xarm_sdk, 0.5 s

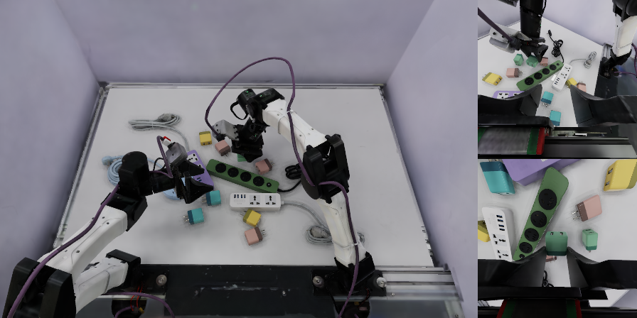R 390 -23 72, -9 40 -91, 99 15 -3, 41. L 241 98 176, 40 -90 -18, -88 -43 21, 66. Camera -162 -4 934, 52 1 -85, 1 -100 -1
right.set_servo_cartesian([389.5, -22.6, 72.2, -178.3, -23.9, 98.0])
right.set_gripper_position(406)
left.set_servo_cartesian([240.8, 97.9, 176.4, 131.4, -73.8, -16.4])
left.set_gripper_position(654)

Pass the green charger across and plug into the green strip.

right.set_servo_cartesian([321.6, -7.1, 118.6, -172.8, -37.0, 100.1])
right.set_gripper_position(0)
left.set_servo_cartesian([242.8, 72.8, 172.9, 136.1, -78.7, -25.5])
left.set_gripper_position(647)
